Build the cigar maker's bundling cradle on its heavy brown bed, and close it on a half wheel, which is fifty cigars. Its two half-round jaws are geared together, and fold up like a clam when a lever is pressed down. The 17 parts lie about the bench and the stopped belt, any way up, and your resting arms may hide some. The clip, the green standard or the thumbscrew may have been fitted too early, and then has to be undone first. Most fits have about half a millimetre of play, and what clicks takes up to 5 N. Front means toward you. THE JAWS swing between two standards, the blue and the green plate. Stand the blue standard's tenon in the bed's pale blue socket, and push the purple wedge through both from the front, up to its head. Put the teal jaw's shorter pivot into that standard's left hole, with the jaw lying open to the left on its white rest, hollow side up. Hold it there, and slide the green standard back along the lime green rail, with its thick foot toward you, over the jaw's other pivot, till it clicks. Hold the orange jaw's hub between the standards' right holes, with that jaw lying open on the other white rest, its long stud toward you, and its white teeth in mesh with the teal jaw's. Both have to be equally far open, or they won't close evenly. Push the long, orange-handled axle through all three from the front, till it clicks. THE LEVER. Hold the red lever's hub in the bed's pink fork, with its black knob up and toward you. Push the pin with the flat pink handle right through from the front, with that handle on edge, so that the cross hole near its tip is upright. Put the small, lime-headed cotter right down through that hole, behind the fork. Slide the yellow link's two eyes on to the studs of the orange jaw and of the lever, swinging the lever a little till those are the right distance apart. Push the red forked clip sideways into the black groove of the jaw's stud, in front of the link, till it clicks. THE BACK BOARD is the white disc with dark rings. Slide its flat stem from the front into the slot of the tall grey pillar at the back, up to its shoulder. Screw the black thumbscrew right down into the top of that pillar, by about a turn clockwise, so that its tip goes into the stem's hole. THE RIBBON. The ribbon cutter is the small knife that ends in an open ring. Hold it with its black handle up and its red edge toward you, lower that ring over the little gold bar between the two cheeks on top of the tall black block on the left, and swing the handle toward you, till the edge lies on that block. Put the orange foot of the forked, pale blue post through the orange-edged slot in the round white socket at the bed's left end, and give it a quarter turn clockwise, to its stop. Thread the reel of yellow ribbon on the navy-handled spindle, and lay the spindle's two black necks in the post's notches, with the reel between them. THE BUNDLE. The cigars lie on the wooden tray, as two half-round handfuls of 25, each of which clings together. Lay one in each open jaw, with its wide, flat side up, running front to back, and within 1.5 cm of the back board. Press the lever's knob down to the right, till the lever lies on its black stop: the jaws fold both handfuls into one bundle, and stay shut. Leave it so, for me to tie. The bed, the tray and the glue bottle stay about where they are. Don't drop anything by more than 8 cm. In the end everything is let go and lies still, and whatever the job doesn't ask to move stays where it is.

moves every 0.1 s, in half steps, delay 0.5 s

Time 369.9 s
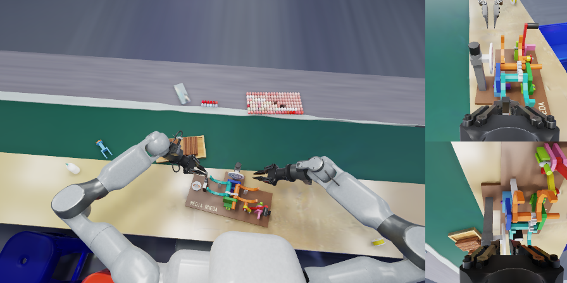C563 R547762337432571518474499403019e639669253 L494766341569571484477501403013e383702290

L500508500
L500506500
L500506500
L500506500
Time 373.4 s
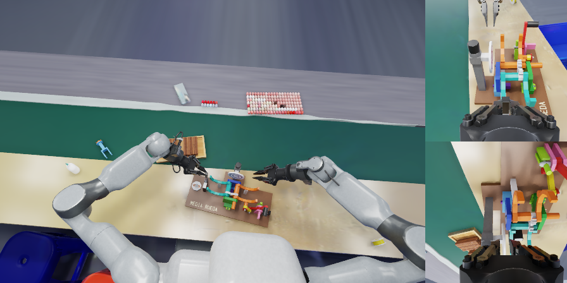C563 R547762337432571518474499403019e639669253 L495768340570570484477502403013e383703289

L492508474534500492490
L492510472536500492490
L492514472538500492490
L492514474538498492490
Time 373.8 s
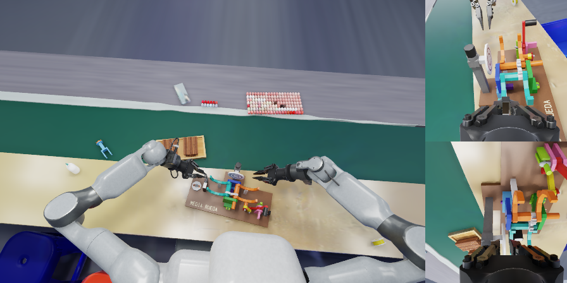C563 R547762337432571518474499403019e639669253 L494768338573568494477517404013e378703281

L492516474536498492490
L493518476536498492490
L493520478533498490490
L491522481533498490490
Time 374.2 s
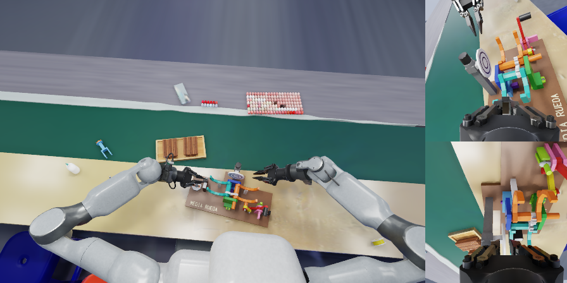C563 R547762337432571518474499403019e639669253 L493769333577562511479542412013e372702268

L491524483534498492490
L491524485532498494490
L493518490520498497490
L494516492518498495490
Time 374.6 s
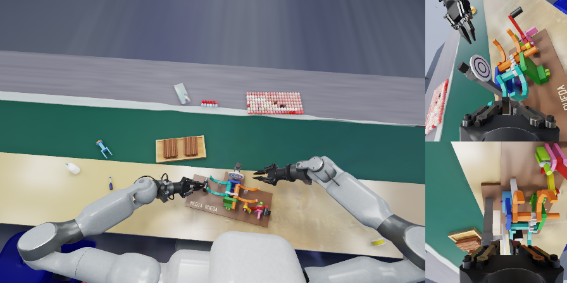C563 R547762337432571518474499403019e639669253 L492772328581551527483566427013e368701257

L494518494522500495490
L494518494522500495490
L494518496520498495490
L494518496520498497490
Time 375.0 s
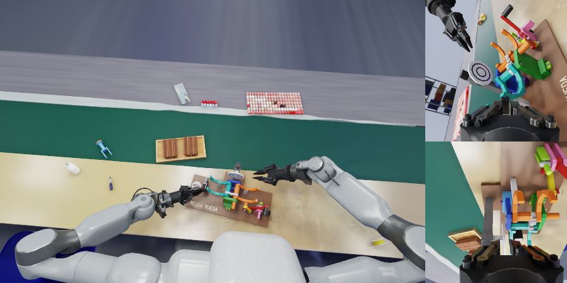C563 R547762337432571518474499403019e639669253 L491776325584539538488582444013e367700252

L494516498518498497490
L494514500516498497490
L494510500510500497490
L496510502508500500490
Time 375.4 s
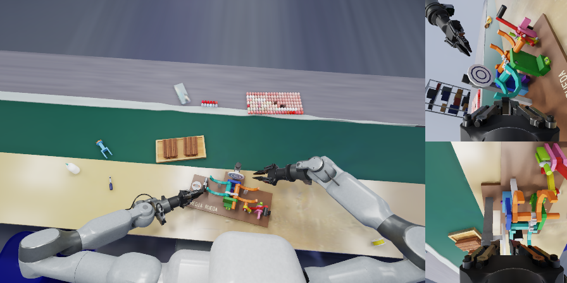C563 R547762337432571518474499403019e639669253 L491779323586529543491590458013e367702253

L496510502512498499490
L496512500512498497490
L496512502512498497490
L496512502514500497490
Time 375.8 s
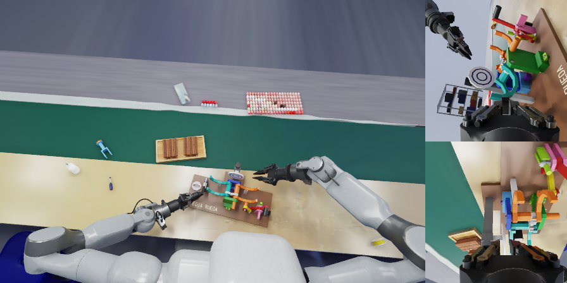C563 R547762337432571518474499403019e639669253 L490781322586520546494595469013e368705255

L496512502512500497490
L496512502512498499490
L496512502512498499490
L496512502512500497490
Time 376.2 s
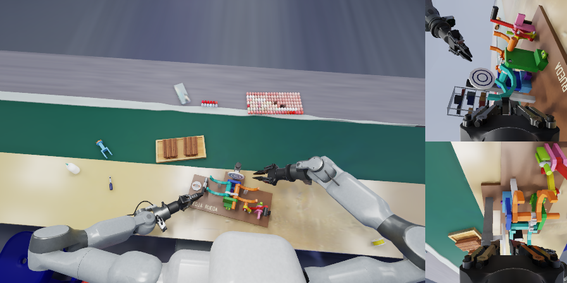C563 R547762337432571518474499403019e639669253 L490783322586515548496597477013e369707257

L496512504512500497490
L496510504510498499490
L496506504
L496502504
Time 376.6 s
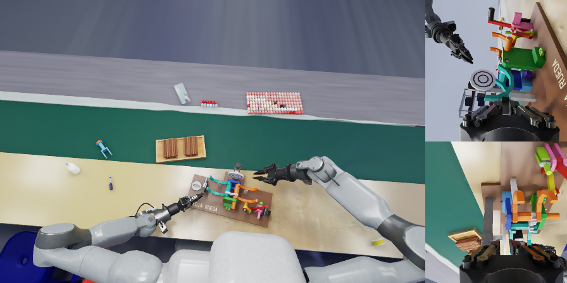C563 R547762337432571518474499403019e639669253 L490784321587509549498599486013e370710260

L496502504
L496502504
L496502504
L496502504
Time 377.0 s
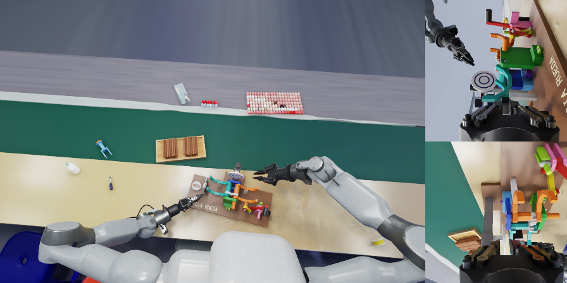C563 R547762337432571518474499403019e639669253 L490786321587503549500600493013e371713262

L496502504
L498500502
L498500502
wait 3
L498500502500500500516
L498500502500500500516
L500498502500500500513
L506496496
L506496496
L504498496
L504498496
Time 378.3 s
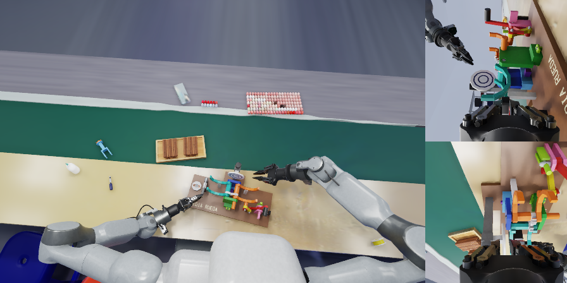C563 R547762337432571518474499403019e639669253 L489787322586504550499600493019e371714262

L504498498
hold
hold
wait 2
L487504491500498498500e498498492
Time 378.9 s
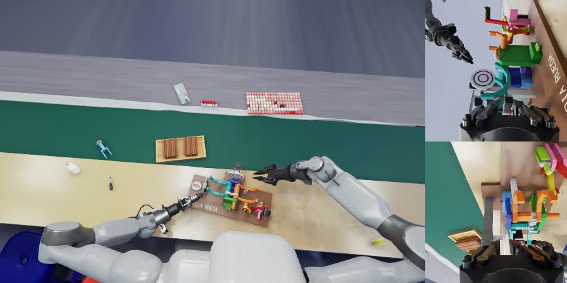C563 R547762337432571518474499403019e639669253 L489786322586504550499600493027e371713262

L458516467498488498500e490492473
L416530435494476502500e483478449
L390532401492472504500e478460435
L378522379493472508500e478446435
L380510371495474512500e482436443
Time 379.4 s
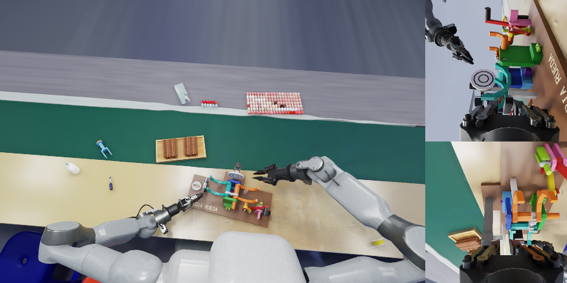C563 R547762337432571518474499403019e639669253 L489786322587504550500600493027e371713262

L396494378497480514500e487434459
L422488399497488514500e493442476
L454488437497494510500e497460490
L482494475e500484496
